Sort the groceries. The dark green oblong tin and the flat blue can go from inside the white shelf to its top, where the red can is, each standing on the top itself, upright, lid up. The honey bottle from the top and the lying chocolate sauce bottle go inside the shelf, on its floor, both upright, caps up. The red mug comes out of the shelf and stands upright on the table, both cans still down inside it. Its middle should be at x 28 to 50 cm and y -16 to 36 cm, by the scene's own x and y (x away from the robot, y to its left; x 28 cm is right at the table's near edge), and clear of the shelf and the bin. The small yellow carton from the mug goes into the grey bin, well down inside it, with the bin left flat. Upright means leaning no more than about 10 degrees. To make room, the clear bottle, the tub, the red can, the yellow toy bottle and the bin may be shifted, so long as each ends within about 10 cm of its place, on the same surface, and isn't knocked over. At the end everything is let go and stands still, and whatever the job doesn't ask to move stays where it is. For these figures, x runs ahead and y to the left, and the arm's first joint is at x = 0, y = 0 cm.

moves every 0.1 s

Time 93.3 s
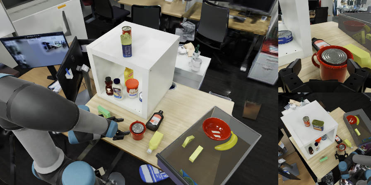C545 R488718402586528543545499410085

R497480527
R498487518
R499493510
R499497505
R499498503
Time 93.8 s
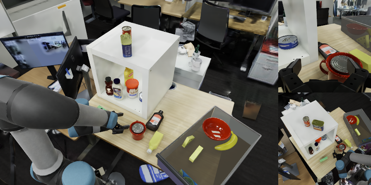C545 R487714407586528543545500410085

hold
hold
hold
R503502512500498501500
R510505543498493502500
R520510582496487505500
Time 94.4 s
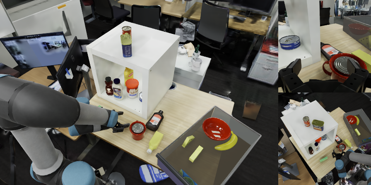C545 R487714412585529545547500412085

R529515614495482507500
R526513598496484506500
R528516600496484506500
R524514580497487505500
R518511557498490503500
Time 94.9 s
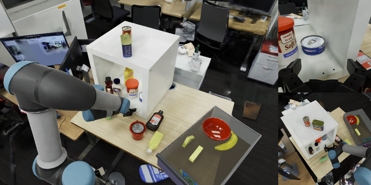C545 R494718441574536556561499420085

R512507536498494502500
R507504519499497501500
R504502509
R503502503
R502501501
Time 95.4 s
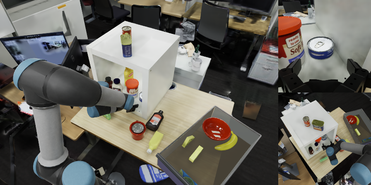C545 R496720448572537559564499423085

hold
hold
hold
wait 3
R504500504500499500460
R508499508500498501460
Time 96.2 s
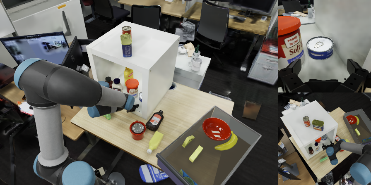C545 R496720449572538559564499423085

R512499512499497501460
R514499515499496501490
R516499517499496501460
R517499518499496501460
R517499518499496501460
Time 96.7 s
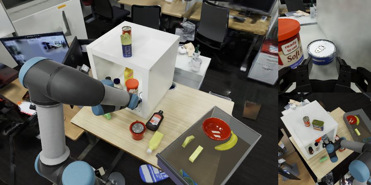C545 R501719453569539561566499425039

R515499516499497501460
R515499517499497501469
R516499517499497501484
R516499517499497502495
R517499518500497502500
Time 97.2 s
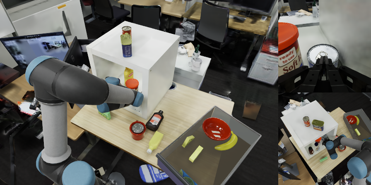C545 R505719458567540563569499427002

R517499518500496502500
R516499517500497501500
R514503515
R512506513
R509511509
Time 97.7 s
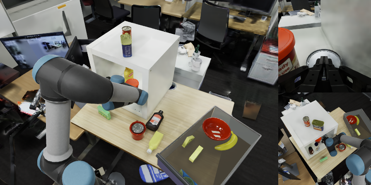C545 R509720463564541565571500429002

R506515507
R504512504
R502509502
R497505497
R492503492
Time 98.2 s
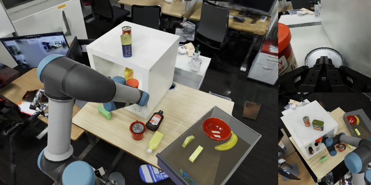C545 R511723464564541565571500429002

R488502487
R484501484
R482501482
R481501481
R481501481
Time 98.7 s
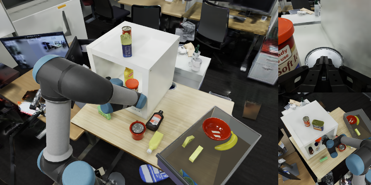C545 R507723459564541565571500429002

R483501484
R483501484
R482501483
R481501482
R481501482
